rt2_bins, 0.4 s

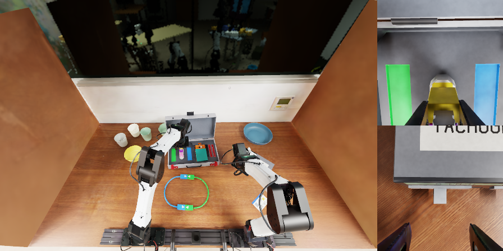R 330 -280 79, 37 -34 -87, -66 -75 1, 46. L 475 93 77, 27 2 -96, 8 -100 0, 24. Camera -75 20 878, 68 2 -74, 1 -100 -2

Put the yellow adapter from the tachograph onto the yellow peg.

0 128 128 128 128 128 128 129 126 129 123 129 131 127 203
